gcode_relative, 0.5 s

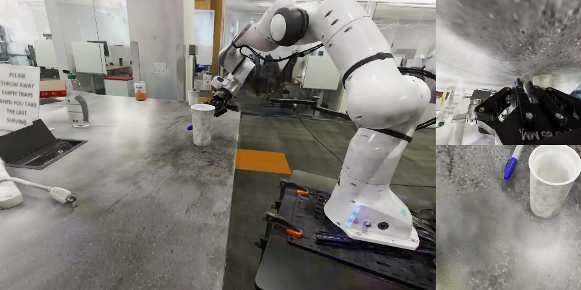R 597 -248 55, 21 76 -61, -96 27 0, 14. Camera 148 643 358, 36 -84 -39, -91 -42 5

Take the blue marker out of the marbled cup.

G91 G1 X0.9 Y-0.5 Z-19.8 A0.7 B-0.3 C-0.2 S0.2
